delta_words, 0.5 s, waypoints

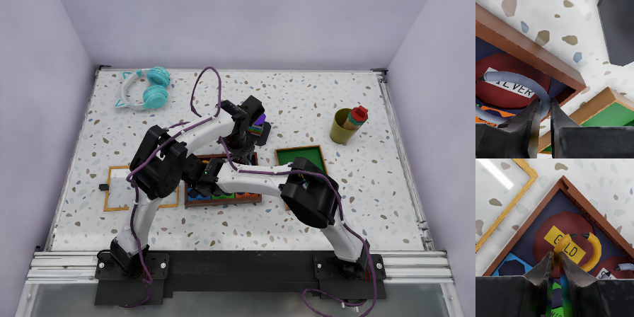R -112 910 443, -29 73 62, 68 -30 67, 9. L 37 918 500, 5 99 15, 70 -15 70, 10. Camera 964, 1 88 48, 100 -1 0

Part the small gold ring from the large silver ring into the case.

R left 1 down 4 away 2 tipnear 1 ccw 1 tipleft 1 close 9 L right 1 up 1 away 1 ccw 1 close 10
